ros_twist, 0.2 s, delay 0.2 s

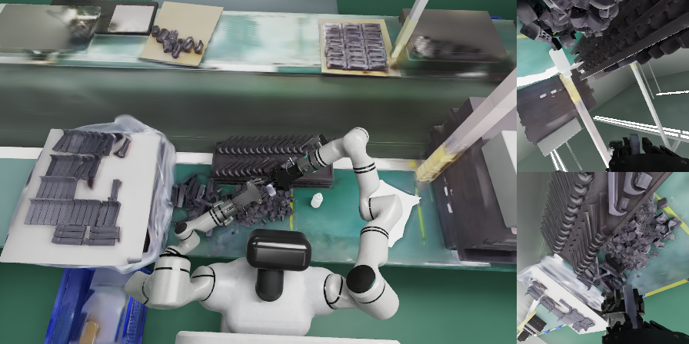R 341 2 275, -13 69 -71, -71 -57 -41, 12. L 356 14 237, 56 -82 15, 71 56 42, 26. Camera -108 30 1233, 46 2 -89, 6 -100 1

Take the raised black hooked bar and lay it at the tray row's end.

right_twist: {linear: {x: 0.020, y: -0.022, z: -0.015}, angular: {x: -0.16, y: -0.06, z: -0.04}}
right_gripper: {position: 0.000}
left_twist: {linear: {x: -0.038, y: 0.070, z: 0.005}, angular: {x: -0.01, y: 0.00, z: -0.01}}
left_gripper: {position: 0.027}
